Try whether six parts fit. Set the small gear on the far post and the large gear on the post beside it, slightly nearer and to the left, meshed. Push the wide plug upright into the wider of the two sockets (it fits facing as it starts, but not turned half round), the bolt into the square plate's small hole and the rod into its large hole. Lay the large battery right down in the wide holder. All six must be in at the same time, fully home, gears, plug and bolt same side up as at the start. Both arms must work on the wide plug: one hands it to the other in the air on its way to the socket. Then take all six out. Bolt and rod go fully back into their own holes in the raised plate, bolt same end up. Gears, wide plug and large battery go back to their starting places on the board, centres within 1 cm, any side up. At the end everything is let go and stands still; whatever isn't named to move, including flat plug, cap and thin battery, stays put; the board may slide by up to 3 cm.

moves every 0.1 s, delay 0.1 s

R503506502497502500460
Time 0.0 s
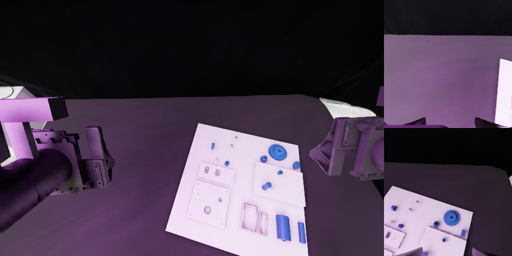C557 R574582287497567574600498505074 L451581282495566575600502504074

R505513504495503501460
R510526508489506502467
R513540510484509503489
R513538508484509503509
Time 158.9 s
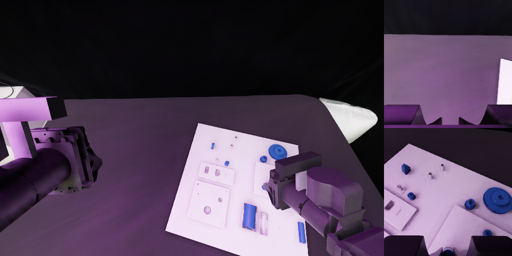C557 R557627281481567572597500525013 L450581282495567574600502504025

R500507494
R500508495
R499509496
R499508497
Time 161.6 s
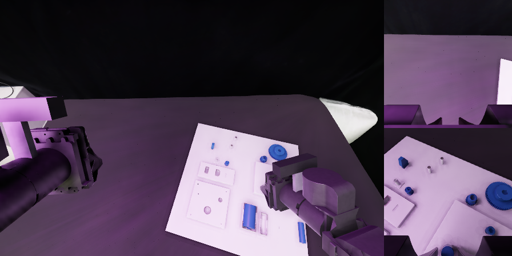C557 R557630280482570569597500526028 L450581282495567574600502504025

R500459496507500502500
R500458493504501502500
R499461490
R494476487493505502526
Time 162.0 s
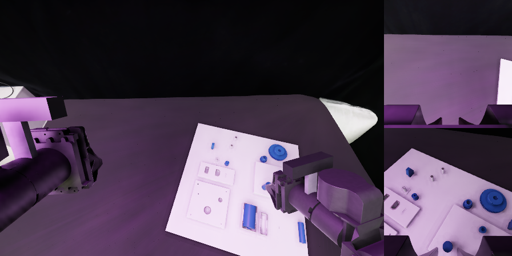C557 R558619279481566572597500526028 L450581282495567574600502504025

R489488484486508503526
R483495483481512504514
R481499481478515505500
R482500480478518505500
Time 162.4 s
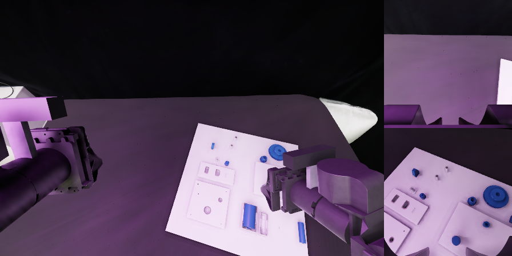C557 R552616275482577562598506520054 L450581282495567574600502504025

R483499481478519505500
R482499481479520505500
R481499482479520505500
R480500482479520505500
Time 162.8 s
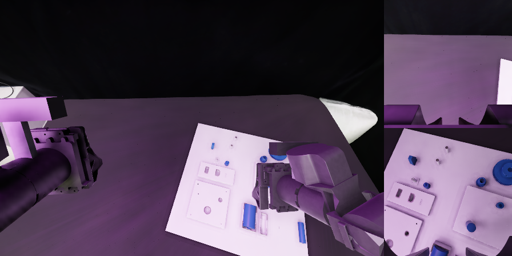C557 R546617271487589544599513503054 L450581282495567574600502504025

R480501482479520506500
R480503483481518505500
R480504483482516505500
R484507485485512503500
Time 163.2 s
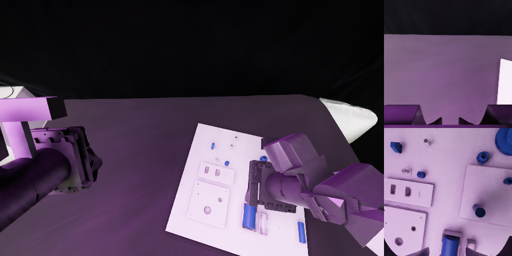C557 R542620267492596526598513483054 L450581282495567574600502504025

R488509488487509502500
R493511490490506500500
R495512492492504499500
R495506497496503500500
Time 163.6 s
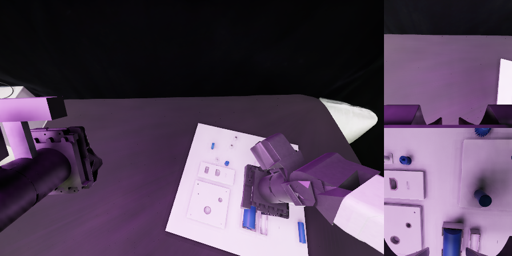C557 R541625263495599511597507475054 L450581282495567574600502504025

R495505498497502500500
R495505498498502500500
R495505498498502499500
R496505498498502499500
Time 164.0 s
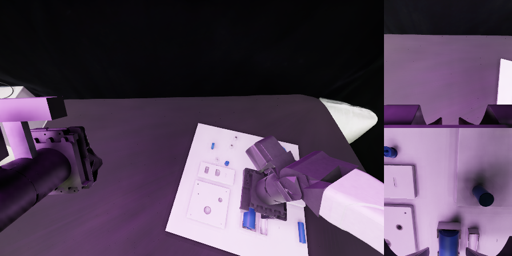C557 R542628261498600506597504474054 L450581282495567574600502504025

R496504498498501499500
R496504498499501499500
R496503499499501500500
R495502500
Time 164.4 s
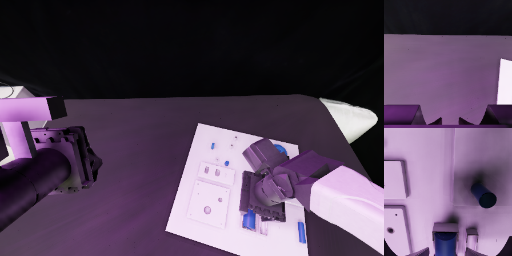C557 R542631260500600501597500474054 L450581282495567574600502504025

R496502500500501500500
R495501501
R495500501
R495498502
